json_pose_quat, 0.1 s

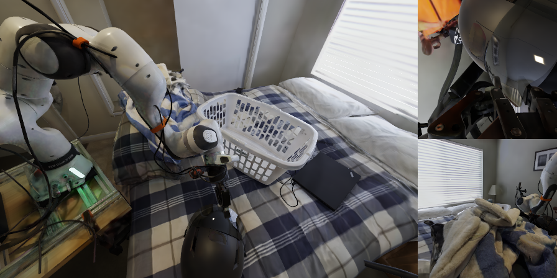R 296 -639 160, -47 -68 -57, 32 47 -82, 28. Camera 94 -728 732, 55 47 -69, 66 -75 1
{"arm": {"position": [0.296, -0.639, 0.160], "rotation": [0.141, -0.263, -0.845, 0.443], "gripper": 0.028}}

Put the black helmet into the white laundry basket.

{"arm": {"position": [0.293, -0.641, 0.163], "rotation": [0.139, -0.263, -0.847, 0.441], "gripper": 0.000}}
